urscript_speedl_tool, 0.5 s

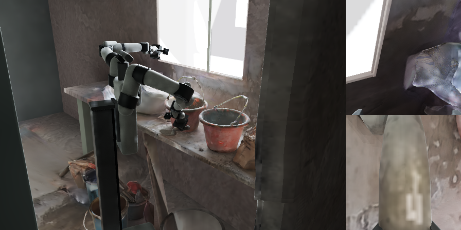R 58 740 1780, 11 83 55, 42 -53 73, 24. L -97 364 2317, 37 47 80, -18 88 -43, 53. Camera 827, 0 34 94, 100 0 0

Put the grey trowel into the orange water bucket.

speedl(in_tool([-0.020, 0.107, -0.208, 0.05, -0.08, 0.01]), a=5) # right
rq_move(255) # right
speedl(in_tool([0.000, 0.000, 0.000, 0.00, 0.00, 0.00]), a=5) # left
rq_move(103) # left
